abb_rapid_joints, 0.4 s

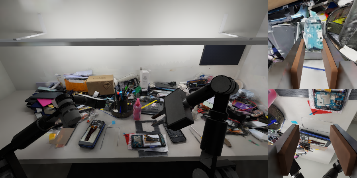R joints 150 -112 -82 -98 20 132 118, 543 -95 151, 25 60 -76, -96 8 -26, 31. L joints -133 -82 144 -104 -9 77 -38, 772 187 91, 74 -33 -58, -40 -91 0, 17. Torso joints 474. Base. Camera 127 1 557, 86 -1 -50, -1 -100 0
T_ROB_R: MoveAbsJ [149.9,-111.7,-81.9,-97.5,20.1,131.9,117.7], vmax, fine, tool0;
T_ROB_R: g_MoveTo 31.2;
T_ROB_L: MoveAbsJ [-133.3,-82.0,143.5,-103.8,-9.3,76.7,-38.3], vmax, fine, tool0;
T_ROB_L: g_MoveTo 16.9;
Set_torso [474.0];
Set_base [0.0,0.0,0.0];

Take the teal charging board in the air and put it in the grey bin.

T_ROB_R: g_MoveTo 29.8;
T_ROB_L: MoveAbsJ [-133.9,-82.4,146.9,-96.4,-8.3,69.7,-40.5], vmax, fine, tool0;
T_ROB_L: g_MoveTo 13.7;
